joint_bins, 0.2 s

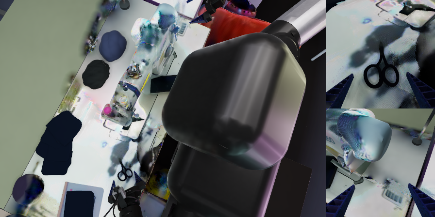R joints 65 -76 -37 -92 19 -50 -11, 246 -520 198, 71 38 -60, 49 -87 2, 103. L joints 21 81 -37 -110 34 -17 83, 233 291 24, 59 -53 -61, -68 -73 -1, 103. Camera 133 57 899, 7 -16 -98, -92 -39 0

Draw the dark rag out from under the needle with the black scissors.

128 128 128 128 128 128 128 255 121 128 120 134 124 123 123 255
